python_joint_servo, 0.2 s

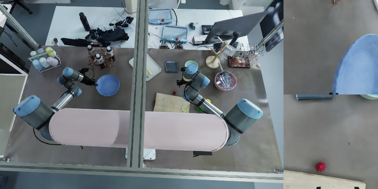R joints 52 -72 112 -99 123 48, 485 -360 179, -1 0 -100, -1 -100 0, 58. L joints -60 -103 -73 -168 -148 -74, 509 437 108, 0 -57 -82, -1 -82 57, 4. Camera -142 -28 1608, 35 2 -94, 3 -100 -1
right.servo_j([0.909, -1.257, 1.953, -1.725, 2.139, 0.833])
right.gripper.move(0.058)
left.servo_j([-1.049, -1.793, -1.274, -2.926, -2.579, -1.292])
left.gripper.move(0.004)

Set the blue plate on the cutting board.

left.servo_j([-1.025, -1.815, -1.276, -2.910, -2.556, -1.303])
left.gripper.move(0.000)
